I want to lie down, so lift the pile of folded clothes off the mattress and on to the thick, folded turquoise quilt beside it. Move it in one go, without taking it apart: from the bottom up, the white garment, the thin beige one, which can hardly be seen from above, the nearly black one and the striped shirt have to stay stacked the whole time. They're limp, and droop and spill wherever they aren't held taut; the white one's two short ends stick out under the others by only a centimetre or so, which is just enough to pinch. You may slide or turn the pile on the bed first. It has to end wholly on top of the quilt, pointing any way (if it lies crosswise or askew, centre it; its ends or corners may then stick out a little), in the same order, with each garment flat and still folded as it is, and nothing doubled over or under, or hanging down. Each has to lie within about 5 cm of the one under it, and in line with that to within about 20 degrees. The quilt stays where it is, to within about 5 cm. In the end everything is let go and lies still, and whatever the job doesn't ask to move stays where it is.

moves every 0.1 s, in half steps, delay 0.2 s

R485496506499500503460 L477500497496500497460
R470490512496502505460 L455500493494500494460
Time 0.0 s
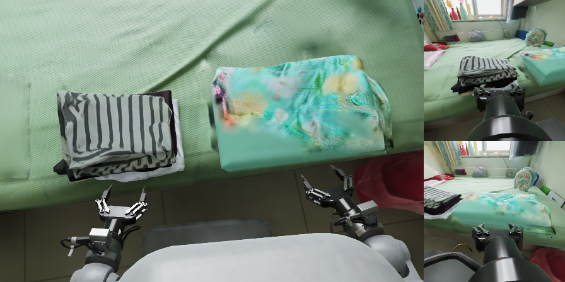C573 R574753303470557576593502536088e604666167 L442753295508555583600498491088e424678147

R455484518495502507460 L431498491493500495460
R450480521495502507473 L424500487490500494471
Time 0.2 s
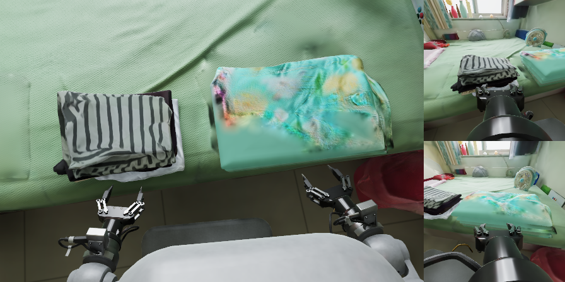C573 R573753303469558576593503536068e604667168 L440753294509556582600496492070e423677147

R450480521495502507484 L420500487490500494483
R446478523498502508493 L420502487490498494492
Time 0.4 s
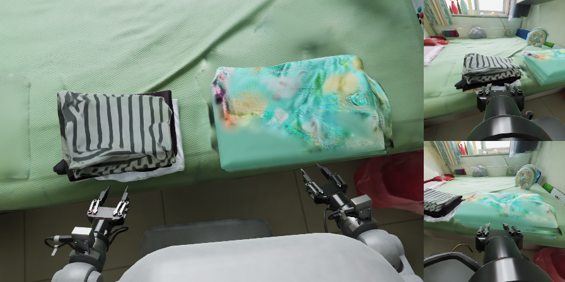C573 R567752305469560574594506535038e603669169 L432753293512559580599492492039e419675147

R448480522498502508500 L420502487490498494500
R448482522496502509500 L420502487490500494500
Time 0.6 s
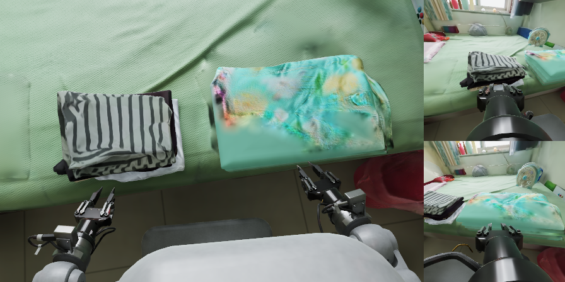C573 R564750307468560573594509534032e603671170 L427753292513561578599489492033e416673147

R450480521495502507500 L417502487490500494500
R450482521495504507500 L417502487490498494500
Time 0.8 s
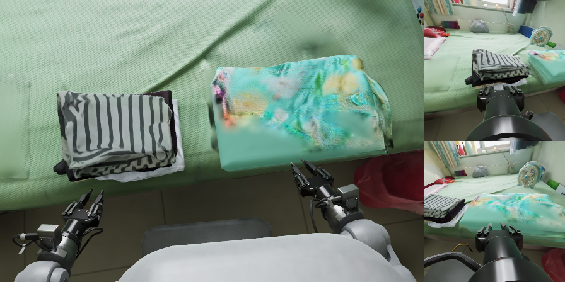C573 R559749309467560573594512533031e602674172 L420753291515563576599486493032e413672147

R448482522496504509500 L417502487490498494500
R467486514498502505500e511510524 L448502492494500497500e457474513
